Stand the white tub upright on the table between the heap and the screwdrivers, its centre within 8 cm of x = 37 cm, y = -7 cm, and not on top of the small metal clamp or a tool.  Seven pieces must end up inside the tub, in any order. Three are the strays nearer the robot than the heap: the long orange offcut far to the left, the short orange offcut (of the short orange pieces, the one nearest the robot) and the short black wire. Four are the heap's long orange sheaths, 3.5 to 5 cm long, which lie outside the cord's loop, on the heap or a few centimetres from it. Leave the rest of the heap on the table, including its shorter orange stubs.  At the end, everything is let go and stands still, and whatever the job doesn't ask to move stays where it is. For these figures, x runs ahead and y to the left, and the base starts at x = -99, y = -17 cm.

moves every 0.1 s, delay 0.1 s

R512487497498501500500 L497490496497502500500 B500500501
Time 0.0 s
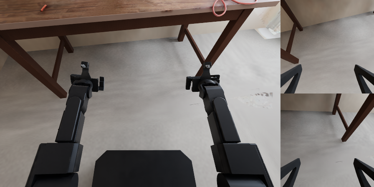C560 R572627348511553584599486497099e577603230 L434628349491554584599516500099e427603231

R524475493495502500500 L492483491494503500500
R539455493497503499492 L485464491495504501490
R546446493497503498492 L479457489494504502490
R545443493497503498491 L477453489495504502488
R544441495498503499495 L480454488495504501494
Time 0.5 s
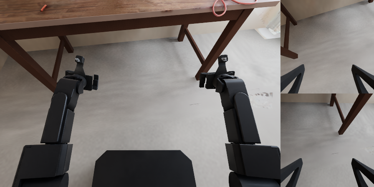C560 R585617343512565575599487495090e585600230 L432619343499567574598514489088e421600231

R543442494498503499492 L480452490495504502490
R545444493497504498495 L480450492495504502493
R543445493497504499493 L479449493495504502490
R543444493497503499495 L480451491495504502493
R543445492497503499492 L481452491494504502490
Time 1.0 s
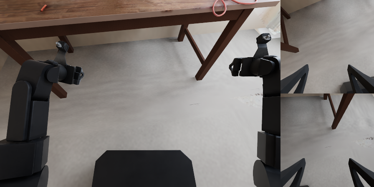C560 R605594338515573566599488492079e600592234 L426601335505579561597511477072e407593234

R544446492497504499495 L481453491494504502493e458468514
R543448492496504500493e546459506 L480453492495503502490e434444511
R544449491495504500495e553448501 L479457487492505505493
R548452489493504497492 L482459485491506506490
R542457491493503500495 L485459488492505505494e447415506
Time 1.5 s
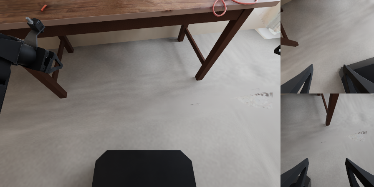C560 R625569333516579559599490487067e621572237 L418581329511588547595505468055e383571240

R543460489491504499493e550415486 L486460487492506504490e458417504
R547458488491505499495e540415486 L482460486492505505493
R547458488491505499492 L483461487492503504490
R547459489491506500495 L486462488491503503494e484428498
R542463490492505502493e512433493 L482465489492502504491e489431495
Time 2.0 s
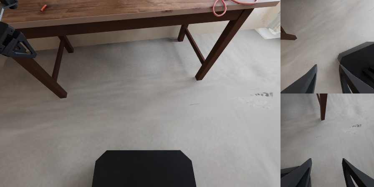C560 R643547328515586549598492485055e640537231 L414562321514595530590500457039e366535242

R544465488492506500500 L479467491493501504494
R531480491495505499500 L486485496495499502500
R514496496498504501500 L489496501499497501500
R503509498497501501500 L493505500
R501508498 L494504501
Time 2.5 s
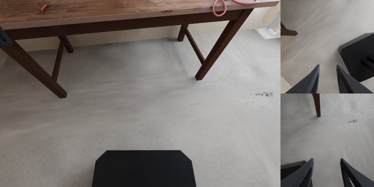C560 R655534325517589543598491481049e643518230 L410551318511597523588501453032e363515240

R501507498 L494504500498497500500
R501507498 L494504500498497500500
R502504499 L496503500
R501502499 L497502500
L498500500
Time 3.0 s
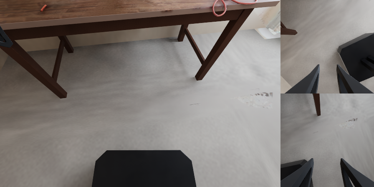C560 R655535325516590541598492480049e643518230 L409551318511597522589500455032e363515241

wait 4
B505499500
B510499501
B514498501
B518498501
B520497501
B520497501
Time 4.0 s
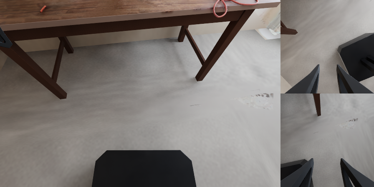C560 R662537330516590541598492481049e651519235 L416553322511597522590500456032e370517244

B520497501
B520496501
B520496501
B520496501
B521496501
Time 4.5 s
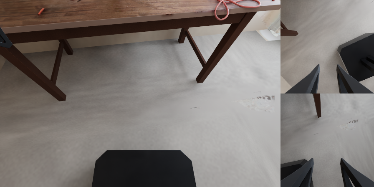C560 R658537323515590541598492481049e646519228 L411553314511597522590500456032e366517236

B521497501
B521497501
B520497502
B520497502
B520496501
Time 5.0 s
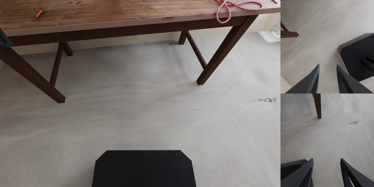C560 R659541327516590541598492481049e647523232 L412557319511597522590500456032e367520241

B520496501
B520496501
B520496501
B520497501
B520497501
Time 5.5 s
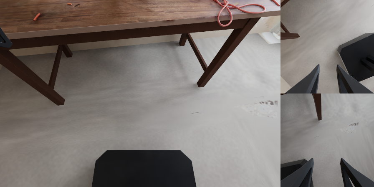C560 R659541327516590541598492481049e647524232 L412557318511597522590500456032e367521240

B520497501
B520497501
B520496501
B521496502
B521496501
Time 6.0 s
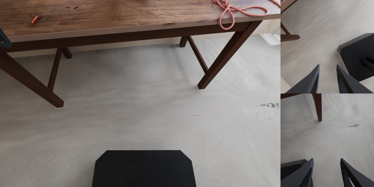C560 R657540330515590541598492483049e647522235 L410556318510597522591500457032e366519239

B521496501
B520497501
B520497501
B520497502
B520496502
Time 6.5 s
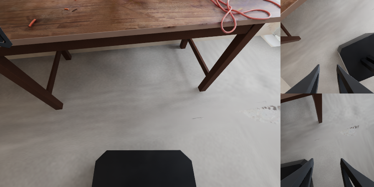C560 R658539329515590541598492481049e647521234 L412555320511597522590500456032e367519242

B520496501
B520496501
B520496501
B520497501
B520497501
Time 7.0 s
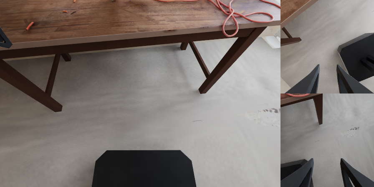C560 R660538329516590541598492481049e648521234 L414554320511597522590500456032e368518242

B520497501
B520496501
B520496502
B521496501
B521496501
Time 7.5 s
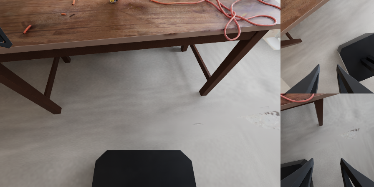C560 R660540328516590541598492480049e647522233 L413555322511597521589500455032e367519244

B521497501
B520497501
B520497501
B520497502
B520496502
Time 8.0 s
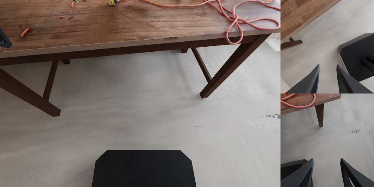C559 R659541330515590541598492482049e648523235 L413557320511597522590500457032e368520241

B520496501
B520496501
B520496501
B520497501
B520497501
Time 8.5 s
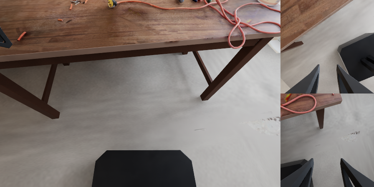C560 R659539328516590541598492481049e647522233 L412555321511597521590500456032e366519243

B520497501
B520496501
B520496501
B520496502
B521496502
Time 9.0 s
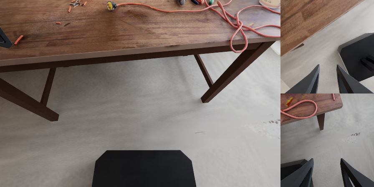C560 R657540328516590541598492481049e645523233 L411556319511597521590500456032e365520241

B521497501
B521497501
B520497501
B520496501
B520496501
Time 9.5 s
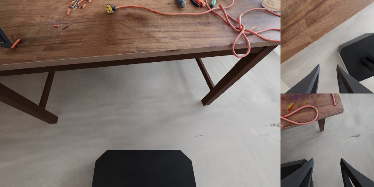C560 R658539328516590541598492481049e646521233 L412555321511597521590500456032e366519243

B520496501
B520496501
B520497501
B520497501
B520497502
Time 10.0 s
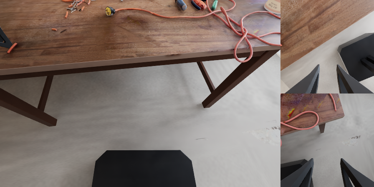C560 R657540329515590541598492482049e646522234 L410556319511597522590500457032e366520240

B520496501
B520496501
B520496501
B520496501
B520497502
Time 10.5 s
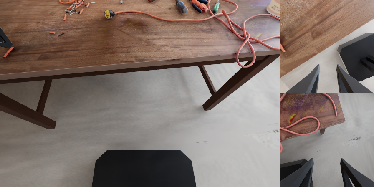C561 R660535329515590541598492482049e648517234 L413551319511597522590500457032e368515241

B520497501
B521497501
B521496501
B521496501
B520496501
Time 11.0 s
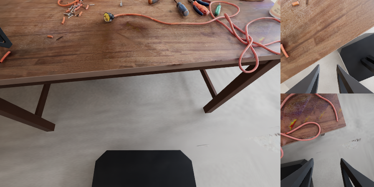C560 R661538332515590541598492482049e650520237 L415554323511597522590500456032e370518244

B520496501
B520497502
B520497502
B520497501
B520496501
